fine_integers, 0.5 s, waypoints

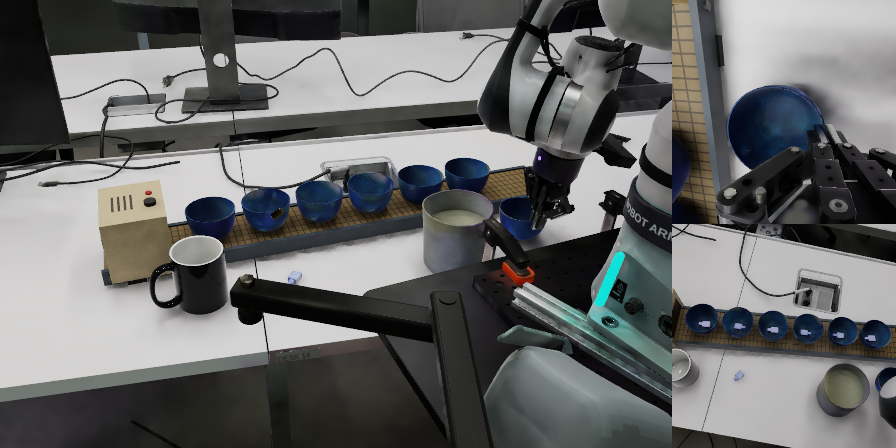R 383 -149 55, 17 -1 -99, -98 6 -17, 4. Camera -384 528 667, 79 -30 -54, -36 -93 0
38314,-14941,5474,-20649,22014,-1810,409

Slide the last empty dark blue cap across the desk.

38605,-15326,5008,-20647,21975,-1907,20
